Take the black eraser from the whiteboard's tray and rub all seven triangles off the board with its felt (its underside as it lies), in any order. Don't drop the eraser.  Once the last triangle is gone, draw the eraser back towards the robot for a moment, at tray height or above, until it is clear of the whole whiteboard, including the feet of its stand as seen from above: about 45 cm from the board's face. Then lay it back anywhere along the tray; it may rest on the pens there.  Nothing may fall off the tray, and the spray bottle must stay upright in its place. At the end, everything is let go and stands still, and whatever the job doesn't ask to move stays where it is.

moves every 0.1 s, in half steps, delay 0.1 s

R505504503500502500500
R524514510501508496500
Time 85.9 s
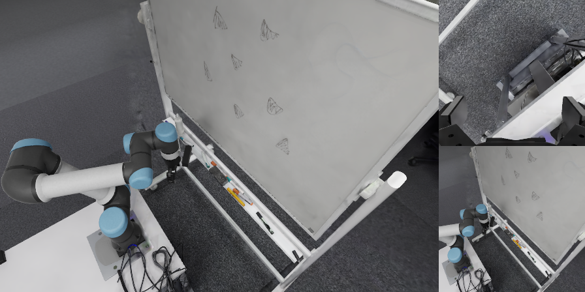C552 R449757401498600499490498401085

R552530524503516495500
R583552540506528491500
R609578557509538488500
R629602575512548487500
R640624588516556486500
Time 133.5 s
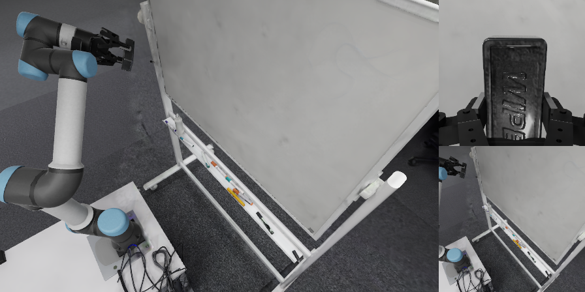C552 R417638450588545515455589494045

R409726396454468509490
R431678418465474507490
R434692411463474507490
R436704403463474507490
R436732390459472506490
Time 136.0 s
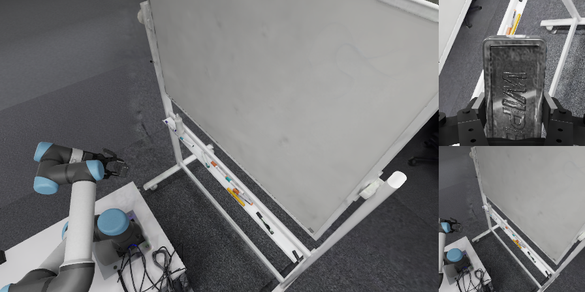C552 R391742401577562515466560428045

R513538568483512518490
R524556597479518525490
R543574627476522535490
R570594653476524543490
R602614671477524550490
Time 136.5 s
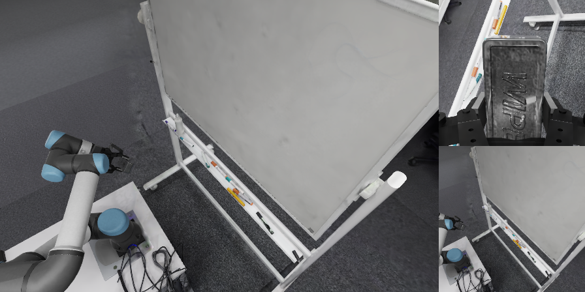C552 R394749411571571505455550426045

R642632684481524555490
R624608644489518543490
R658620640495516544490
R693636631500516546490
R662610600501512535490
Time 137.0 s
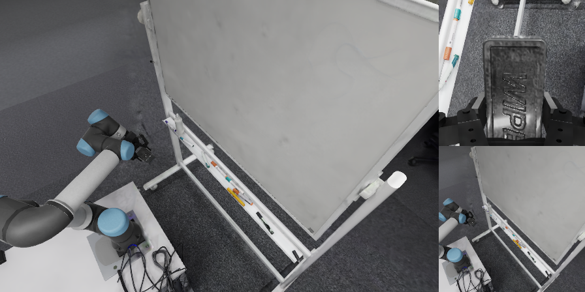C552 R410766435551586491437530428045

R701630594506512539490
R734646578513512538490
R694620557513508530490
R725636540519508530490
R746646517523508529490
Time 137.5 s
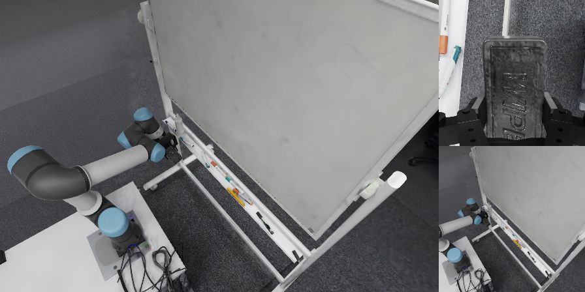C552 R439785449532594492428519433045

R699618506519506522490
R716628486522506518490
R718630466523506514490
R672604466520504511490
R672606452520504509490
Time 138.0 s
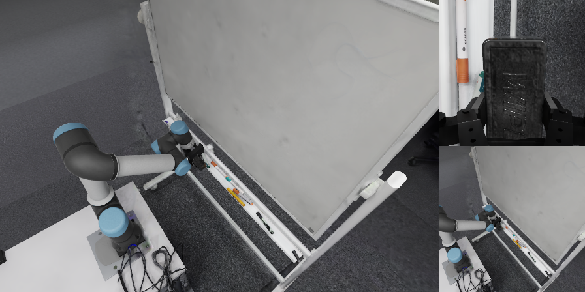C552 R470804450521598502424517437045

R659598444519504507490
R643590442517504505490
R615574449514502502490
R580552463510502501490
R550534476506502502490
